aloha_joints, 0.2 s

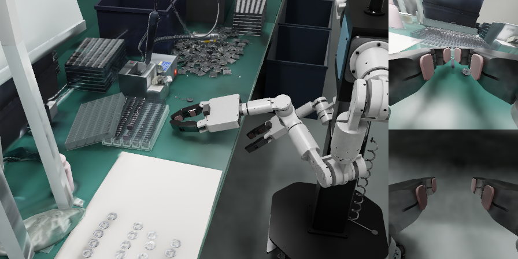R joints 77 -105 105 58 -59 8 -144, 410 -438 -418, 74 0 -67, 0 -100 0, 101. L joints -89 -104 153 -90 73 69 -79, 697 109 51, 95 4 -30, 8 -99 13, 20. Torso joints 189. Base. Camera 308 1676 1165, 15 -80 -58, -98 -19 0
[-1.550, -1.814, 2.664, -1.577, 1.281, 1.213, -1.383, 0.20, 1.351, -1.829, 1.837, 1.004, -1.030, 0.132, -2.509, 1.00, 0.189, 0.000, 0.000, 0.000]

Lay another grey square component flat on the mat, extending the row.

[-1.547, -1.812, 2.657, -1.583, 1.272, 1.204, -1.389, 0.20, 1.351, -1.829, 1.837, 1.004, -1.030, 0.132, -2.509, 1.00, 0.189, 0.000, 0.000, 0.000]
